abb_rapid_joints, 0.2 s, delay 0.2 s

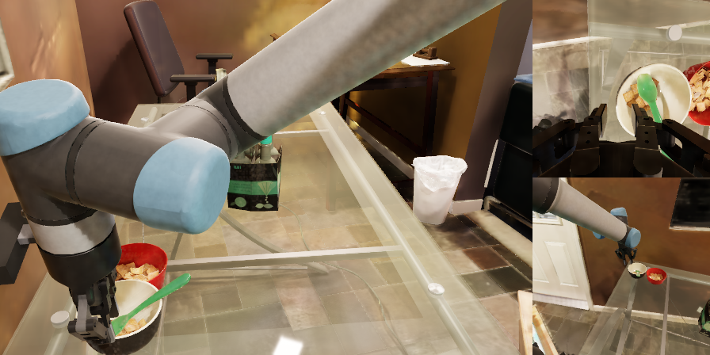R joints -177 -63 99 -131 -101 -26, 626 125 100, 10 -18 -98, 48 -86 20, 29. Camera 295 433 497, 33 -83 -45, -93 -37 0
MoveAbsJ [-176.8,-63.1,98.5,-130.6,-100.5,-26.4], vmax, fine, tool0;
g_MoveTo 28.6;

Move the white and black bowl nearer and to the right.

MoveAbsJ [-177.4,-60.4,100.5,-135.7,-100.4,-27.6], vmax, fine, tool0;
g_MoveTo 16.5;
